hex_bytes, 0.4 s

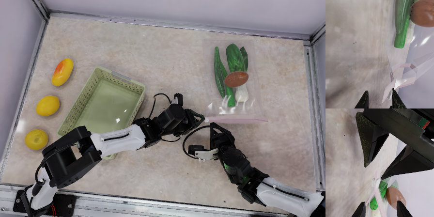R 187 845 208, -27 40 87, -12 -92 39, 38. L 144 871 250, 80 52 30, 49 -85 19, 29. Camera 920, 1 95 32, 100 -1 0

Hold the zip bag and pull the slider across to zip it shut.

8127F67F480080080098E7FA80180B803808800FFF
